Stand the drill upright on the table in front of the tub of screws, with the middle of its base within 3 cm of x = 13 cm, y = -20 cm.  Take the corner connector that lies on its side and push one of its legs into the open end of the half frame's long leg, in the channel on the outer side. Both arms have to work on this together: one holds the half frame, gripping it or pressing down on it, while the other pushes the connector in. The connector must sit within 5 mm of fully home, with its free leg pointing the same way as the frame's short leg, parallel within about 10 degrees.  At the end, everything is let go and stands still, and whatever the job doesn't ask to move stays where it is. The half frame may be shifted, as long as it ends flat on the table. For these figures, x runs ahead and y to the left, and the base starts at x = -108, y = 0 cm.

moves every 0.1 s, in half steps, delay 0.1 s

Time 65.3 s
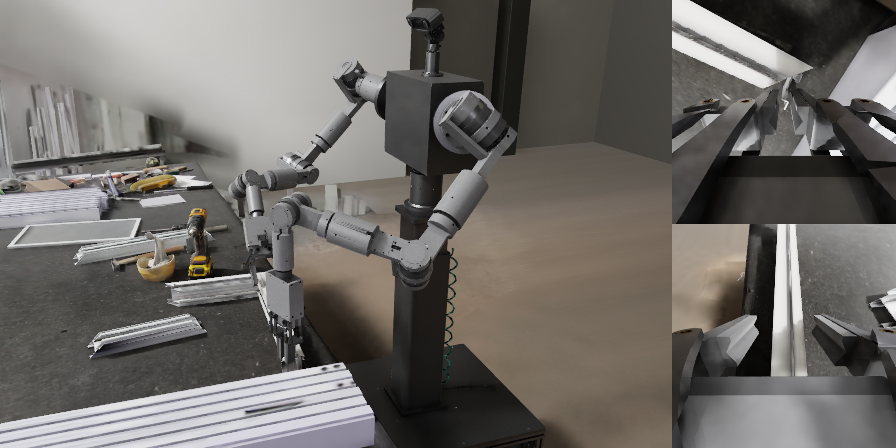C519 R455696659519571432404500473062e479646780 L473700568500600500565500424014e544629551 E500536

R498474508 L498474499
R498474508 L500474500
R496474507 L500474500
R497484503 L500484500
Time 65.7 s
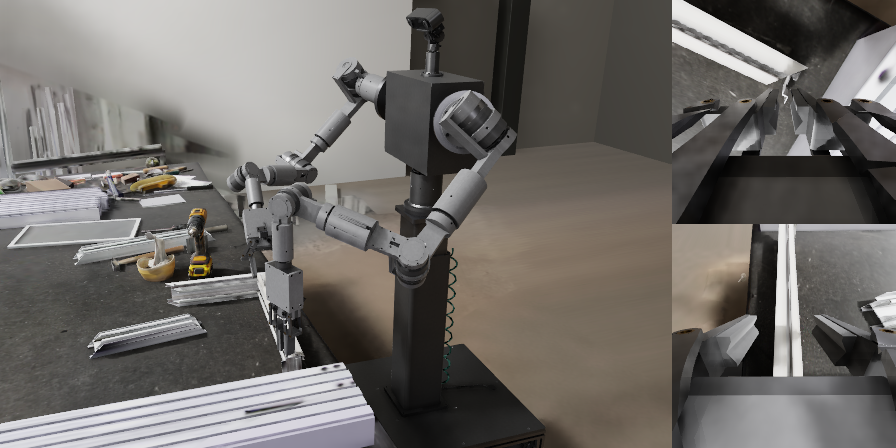C519 R454689660519571432404500472062e478645781 L473694568500600500565500424014e543627550 E500536

R499484504 L497484501
R498476506 L500478500
R498474508 L500476500
R498482506 L500482500
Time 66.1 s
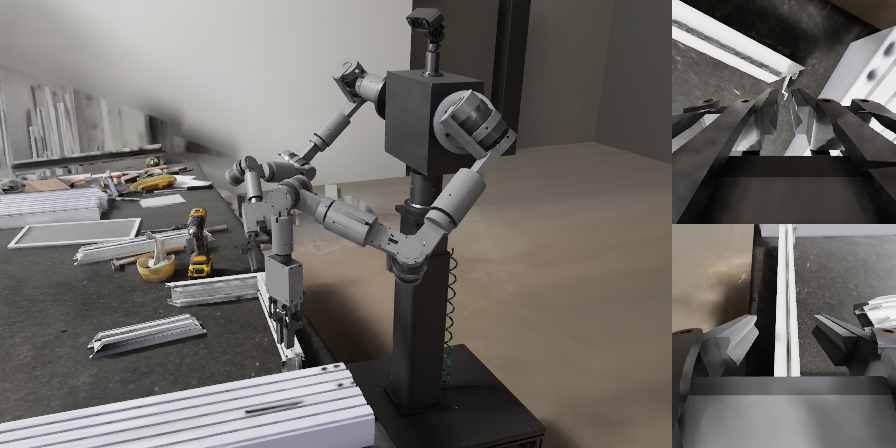C519 R454685661519571432404500472062e477644781 L473690568500600500565500424014e542626550 E500536

R499492502 L500492500
hold
hold
hold
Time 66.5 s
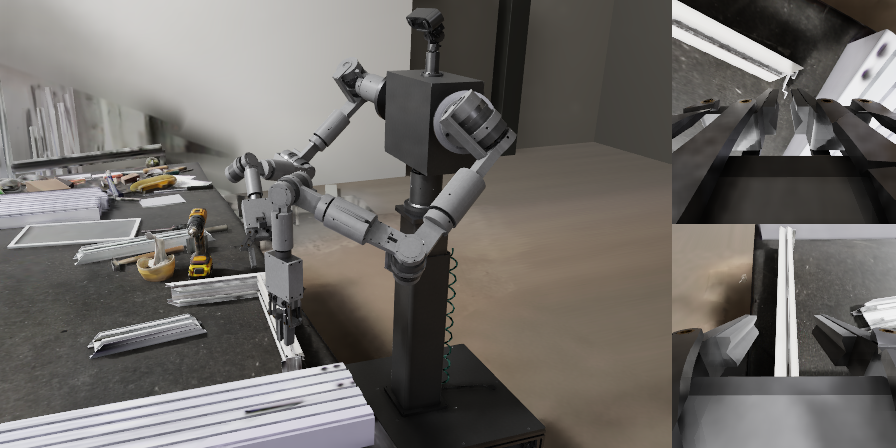C519 R454684662519571432404499472062e476644781 L473689568500600500565500424014e541625550 E500536

hold
hold
hold
hold
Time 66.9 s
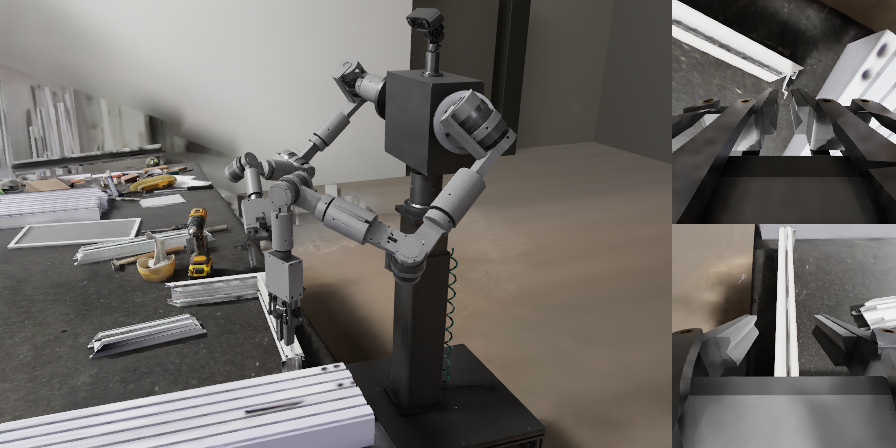C519 R454684662519571432404500473062e476644781 L473688568500600500565500424014e541625550 E500536

hold
hold
hold
hold
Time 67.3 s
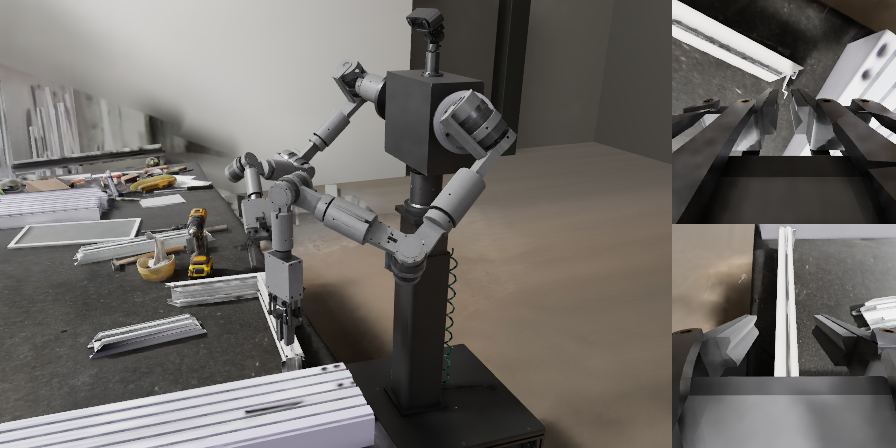C519 R454684662519571432404500473062e476644781 L473688568500600500565500424014e541625550 E500536

hold
hold
hold
hold
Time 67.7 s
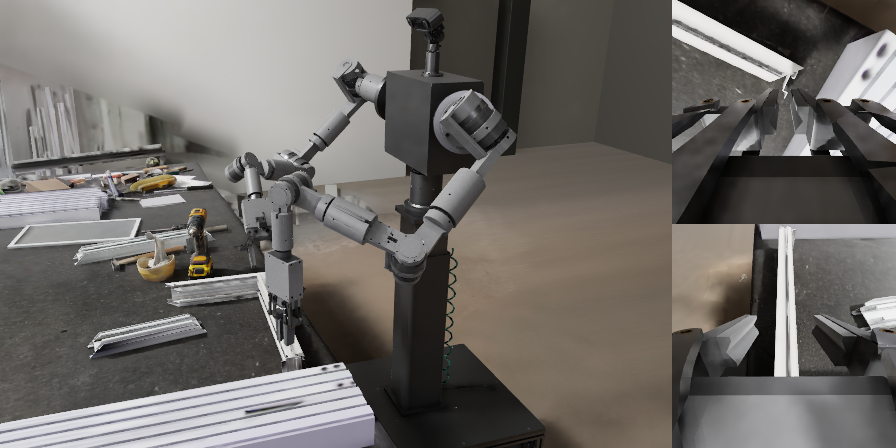C519 R454684662519571432404500473062e476644781 L473688568500600500565500424014e541625550 E500536

done
